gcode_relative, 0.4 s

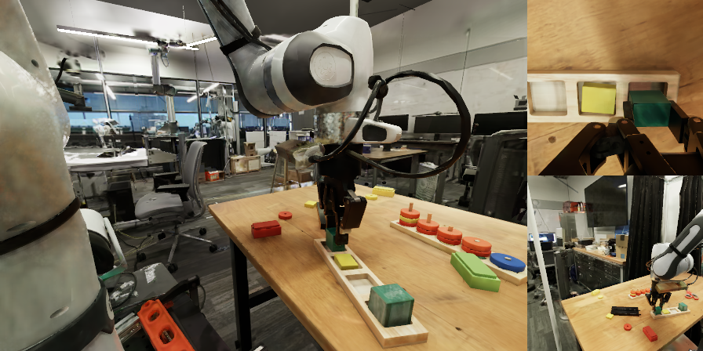R 402 -103 40, 0 -1 -100, 54 84 -1, 32. Camera 63 -300 237, 63 75 -21, 76 -65 -3

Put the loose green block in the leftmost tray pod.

G91 G1 X0.2 Y0.7 Z-0.4 A0.0 B0.0 C0.0 S0.0
